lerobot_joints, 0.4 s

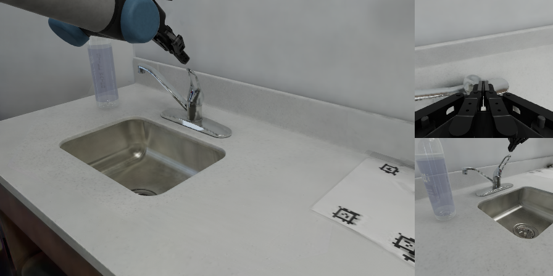R joints -180 -73 95 -153 -101 12, 724 86 210, 64 -18 -74, -27 -96 0, 1. Camera 80 -487 404, 71 55 -44, 61 -79 0
{"j1.pos": -180.2, "j2.pos": -72.9, "j3.pos": 94.7, "j4.pos": -152.9, "j5.pos": -100.5, "j6.pos": 11.7, "grip.pos": 1}

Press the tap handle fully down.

{"j1.pos": -180.8, "j2.pos": -70.9, "j3.pos": 94.2, "j4.pos": -156.7, "j5.pos": -100.5, "j6.pos": 11.0, "grip.pos": 0}
